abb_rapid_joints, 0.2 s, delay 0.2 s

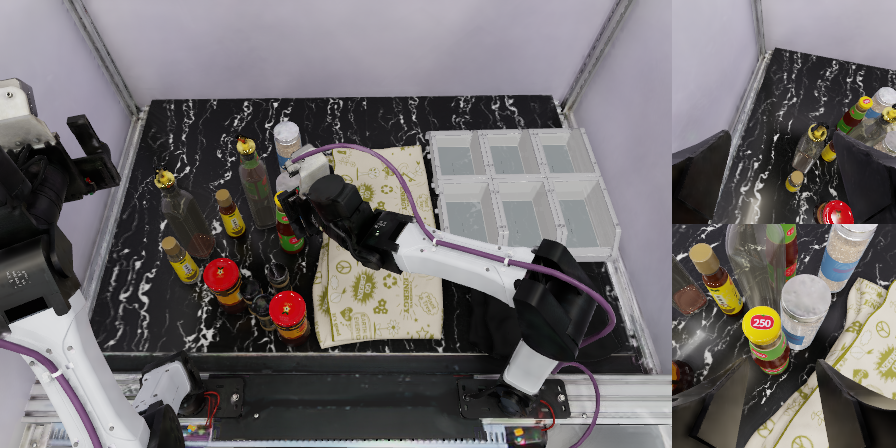R joints 57 97 72 -1 17 7, 313 89 197, 72 56 -40, 62 -79 1, 58. L joints 23 57 99 -56 11 2, 232 381 453, 95 22 -23, 23 -97 2, 86. Camera -177 6 953, 51 2 -86, 0 -100 -2
T_ROB_R: MoveAbsJ [56.5,96.9,72.4,-0.7,17.0,7.4], vmax, fine, tool0;
T_ROB_R: g_MoveTo 57.8;
T_ROB_L: MoveAbsJ [23.3,56.5,98.6,-55.6,10.7,1.6], vmax, fine, tool0;
T_ROB_L: g_MoveTo 86.4;

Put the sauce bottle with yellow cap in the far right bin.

T_ROB_R: MoveAbsJ [57.1,97.2,74.2,1.1,16.1,6.5], vmax, fine, tool0;
T_ROB_R: g_MoveTo 57.4;
T_ROB_L: MoveAbsJ [24.7,56.6,100.1,-55.4,12.9,2.7], vmax, fine, tool0;
